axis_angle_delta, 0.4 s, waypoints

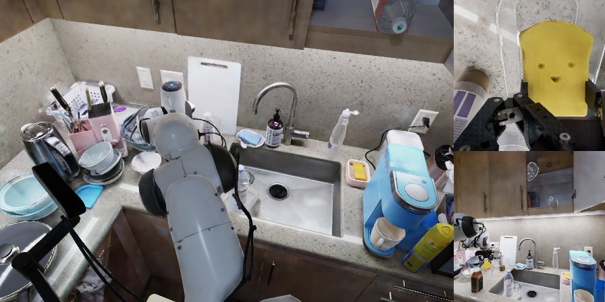R 687 473 120, 18 11 -98, -54 84 -1, 62. Camera -107 -10 977, 67 23 -70, 33 -95 0

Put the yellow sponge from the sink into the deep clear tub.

position: 0.4 0.4 -1.9; rotation: 0.80 -0.60 0.03 1.0; gripper: 2.3
